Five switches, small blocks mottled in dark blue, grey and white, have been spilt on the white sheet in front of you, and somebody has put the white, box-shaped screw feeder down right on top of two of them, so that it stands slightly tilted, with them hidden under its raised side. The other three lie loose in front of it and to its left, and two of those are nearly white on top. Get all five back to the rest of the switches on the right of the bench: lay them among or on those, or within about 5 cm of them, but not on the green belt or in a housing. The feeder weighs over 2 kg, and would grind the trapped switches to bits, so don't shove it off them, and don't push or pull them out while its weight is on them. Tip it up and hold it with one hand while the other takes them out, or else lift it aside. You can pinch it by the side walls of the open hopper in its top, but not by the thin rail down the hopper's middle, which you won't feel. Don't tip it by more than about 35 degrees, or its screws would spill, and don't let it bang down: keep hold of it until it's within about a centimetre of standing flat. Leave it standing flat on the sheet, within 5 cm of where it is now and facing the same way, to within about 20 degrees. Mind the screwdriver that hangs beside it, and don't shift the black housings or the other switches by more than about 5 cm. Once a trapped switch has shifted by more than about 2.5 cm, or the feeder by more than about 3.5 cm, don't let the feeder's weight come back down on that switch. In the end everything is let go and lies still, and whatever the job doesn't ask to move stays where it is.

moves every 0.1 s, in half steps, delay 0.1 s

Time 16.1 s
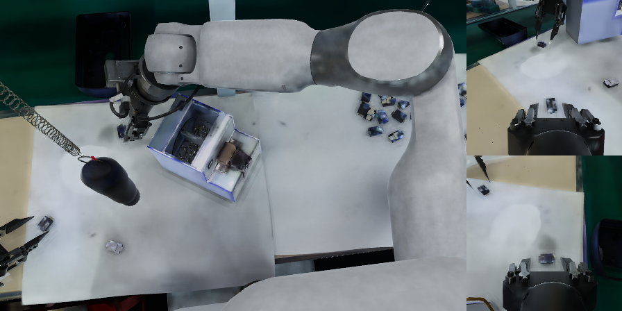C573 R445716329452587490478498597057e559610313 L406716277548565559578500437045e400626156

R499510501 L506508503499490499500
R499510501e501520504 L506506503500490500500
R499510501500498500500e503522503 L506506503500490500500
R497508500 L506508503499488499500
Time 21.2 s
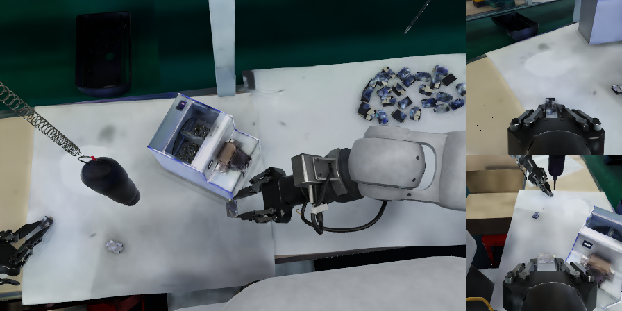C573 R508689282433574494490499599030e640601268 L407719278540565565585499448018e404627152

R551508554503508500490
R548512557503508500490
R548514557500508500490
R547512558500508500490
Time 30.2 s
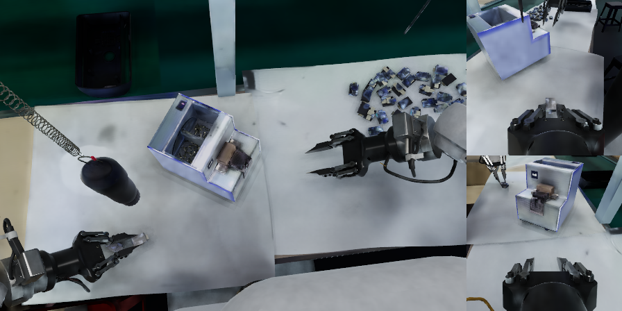C573 R544709308426567502501498600042e653623244 L461712269569565532542499409018e396627162

R482500470 L530500496500508500490
R486502475499498501500 L527500496500508500490
R486500475500498503500 L527500496500508500490
R483502475 L527500496500510500490
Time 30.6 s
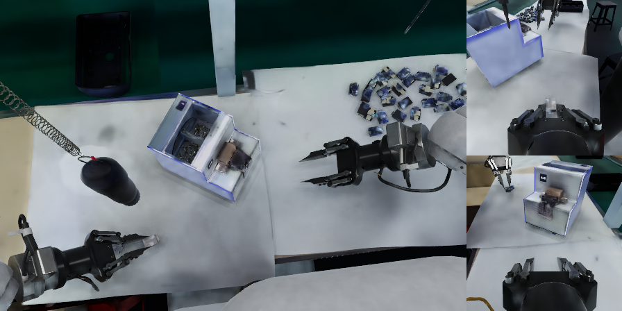C573 R541709304425566500499499600042e653624243 L465712269571565529538499408018e393627165

R482502470499496501500 L530500496500510500490
R483502469 L528502497500510500490
R486502475499496501500 L525500494500508500490
R486500475 L524500496500508500490
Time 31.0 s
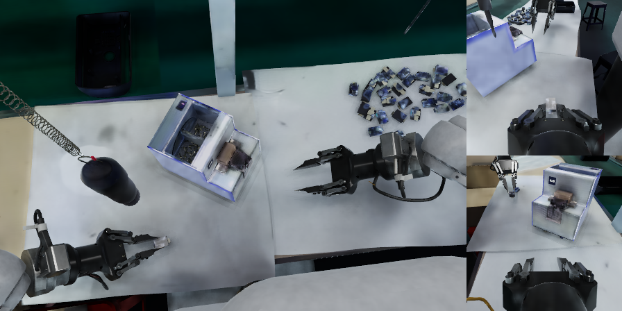C573 R538709299425566499497498600042e653625241 L471712268572565524532499405018e390627170

R484502473499498501500 L527500496500508500490
R482500470500498503500 L530502496500510500490
R485502470499496501500 L530502496500510500490
R486502475 L524500496500508500490
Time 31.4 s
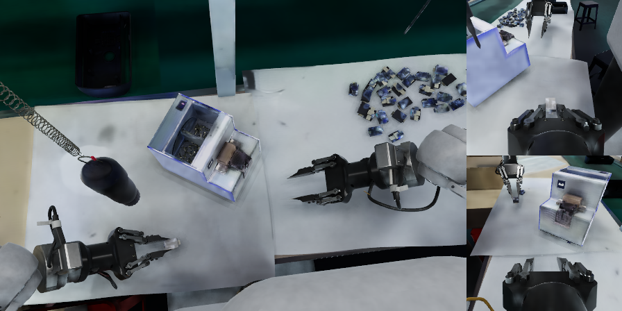C573 R534709294424564497495498600042e653626240 L477712268574565520526499404018e387627176

R486502475499498501500 L521502496500508500490
R484502473 L520506497500506500490
R486502475499496501500 L518508496499506501490
R487500476 L517506494499506501490
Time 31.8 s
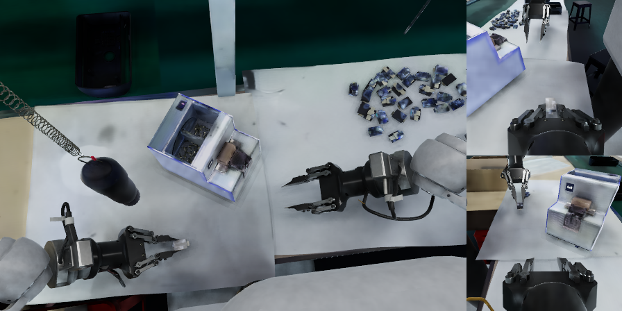C573 R532709290423564496494498600042e653626240 L480713267574565517523499403018e385627180

R489502480 L516504496
R489502480499498501500 L514506497500504500490
R493502484 L510504496
R494502486 L506506497
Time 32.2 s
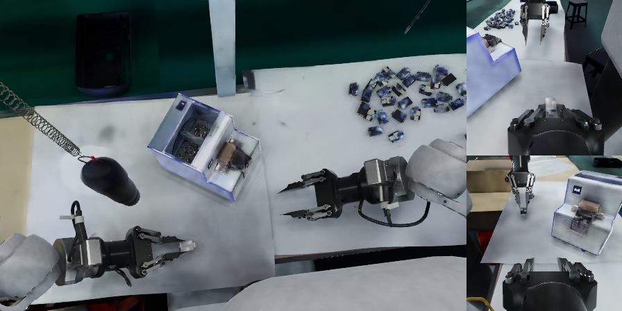C573 R530709287423563495492498600042e653626240 L483714267575565515520499402018e383626185

R494502486 L504510499500502500490
R493502484499498501500 L504510499
R492502486 L501510499
R493502487 L501508499
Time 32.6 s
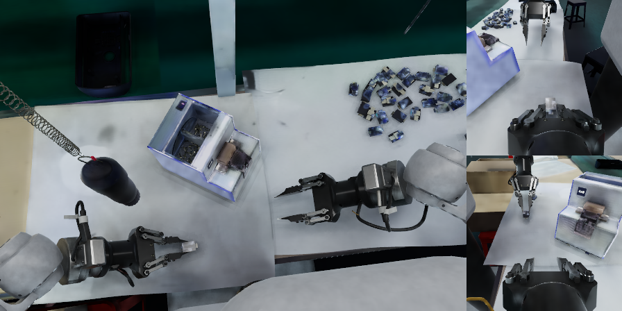C573 R528709285422563494491498600042e653626240 L484715267575565514519499402018e382626187

R494502486 L503508497
R496502487 L503508497500502500490
R496502487 L501508499
R494502489499498501500 L501508499
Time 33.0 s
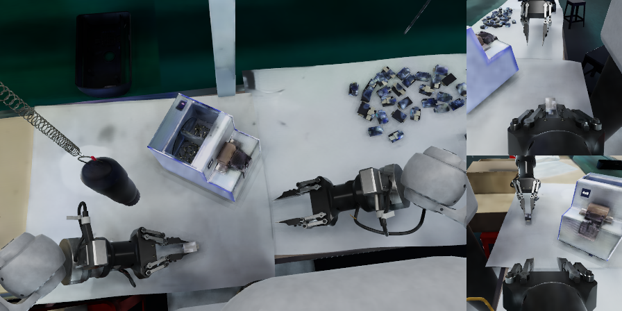C573 R527709283422563494491498600042e653626240 L485717266575565514519499402018e382626188

R494502489 L501508499
R494502489 L504508499500502500490
R496502487 L503508500
R494502486 L501508499
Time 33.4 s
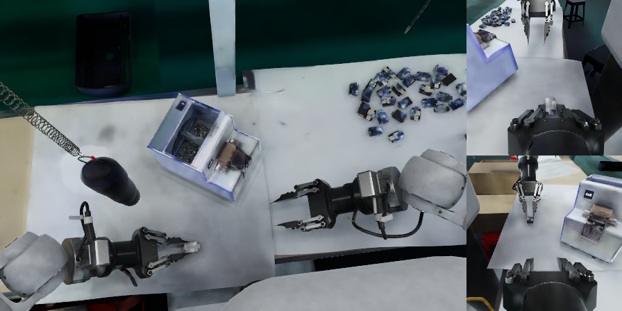C573 R526709281422562493490498599042e653625241 L485718266575565514518500402018e381626190

R497502492 L500506497
R499502493 L501504499500502500514
R501502496 L500504500500502500514
R501502496 L500504500500502500512
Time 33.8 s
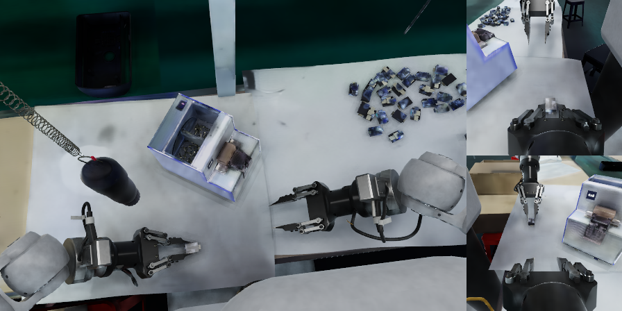C573 R525709280422562493490498599042e653626240 L485719266575565513518500402023e381626191

hold
hold
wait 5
R493500499e497488517 L496494499
R487502496e494482528 L493488499
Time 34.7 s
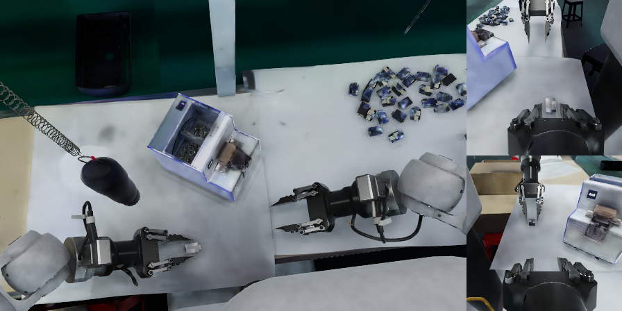C573 R525709280422562493490499600042e653624242 L485719266575565512517499401031e381626191

R480498494 L484482501
R476498490500498500500 L482478501
R473502487 L480476503500502500500
R484502493 L489484503
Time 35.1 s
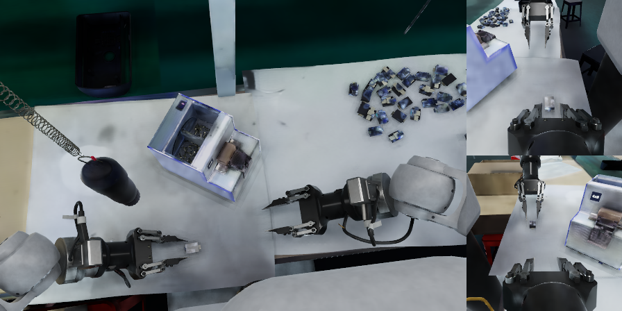C573 R521709279422563493490499599042e652620248 L482716265575565511516499401031e382626187

R484500493e494496523 L482490507501502501514
R476498493e489492534 L475490503500506500514
R472500489500496500500 L469488506501506499509
R473500487 L469490506503504500500
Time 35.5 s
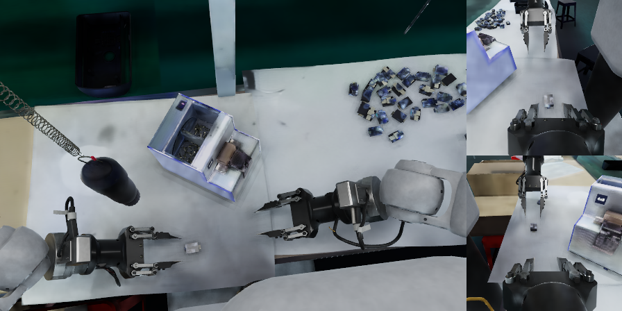C573 R517710277423563492489499599042e649617257 L478713265576565508511499401044e383627185

R475500491e484492538 L469492506501506501500
R476500490 L469496506500508500500
R476500490 L469498508500510500500
R476500490 L469498506500510500500
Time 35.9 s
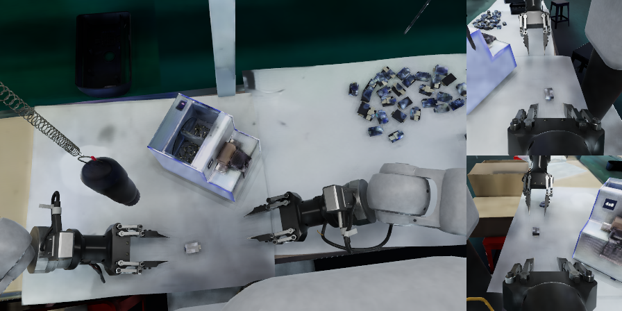C573 R512710275423563491488499599042e645614265 L472713265576565503505498400044e383627184

R480500491 L475498506501506501500
R480500491500498497500 L475500506501506501500
R477500491 L473498504500510500500
R475498491 L469498506500510500500
